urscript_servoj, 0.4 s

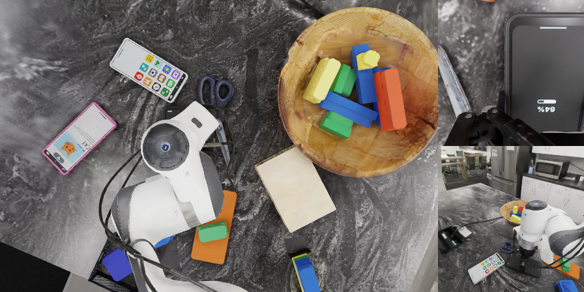R joints 11 13 19 -127 -6 139 19, 474 278 7, 0 0 -100, -25 97 1, 84. Camera 499 204 972, -1 -1 -100, 25 -97 0
servoj([0.1893, 0.2196, 0.3397, -2.2196, -0.1124, 2.4341, 0.3330])
rq_move(12)

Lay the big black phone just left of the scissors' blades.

servoj([0.1884, 0.2134, 0.3403, -2.2260, -0.1101, 2.4314, 0.3308])
rq_move(128)
